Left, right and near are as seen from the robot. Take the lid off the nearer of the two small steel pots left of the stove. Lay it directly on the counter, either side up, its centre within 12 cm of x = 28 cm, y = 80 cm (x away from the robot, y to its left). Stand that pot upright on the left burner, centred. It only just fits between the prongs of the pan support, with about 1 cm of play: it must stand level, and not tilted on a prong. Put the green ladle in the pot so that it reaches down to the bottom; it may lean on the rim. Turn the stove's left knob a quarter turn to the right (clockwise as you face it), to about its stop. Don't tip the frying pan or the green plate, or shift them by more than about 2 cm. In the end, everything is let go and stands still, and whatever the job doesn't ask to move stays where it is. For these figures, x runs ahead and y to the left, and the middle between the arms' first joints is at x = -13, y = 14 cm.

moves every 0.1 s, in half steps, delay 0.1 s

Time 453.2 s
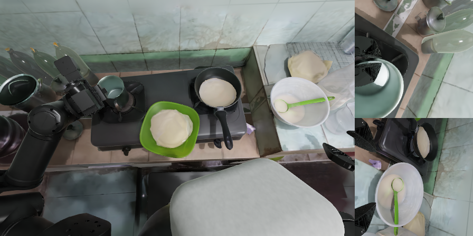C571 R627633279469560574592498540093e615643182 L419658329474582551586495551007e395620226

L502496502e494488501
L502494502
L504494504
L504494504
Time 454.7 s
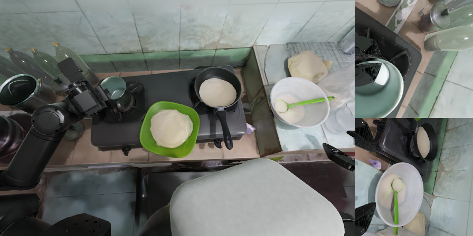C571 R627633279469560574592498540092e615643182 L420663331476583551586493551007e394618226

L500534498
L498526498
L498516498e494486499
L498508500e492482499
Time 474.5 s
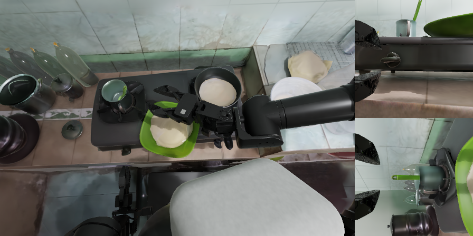C571 R476627311415530544454500411049e610572275 L438705258494500600500600500042e409630174

done
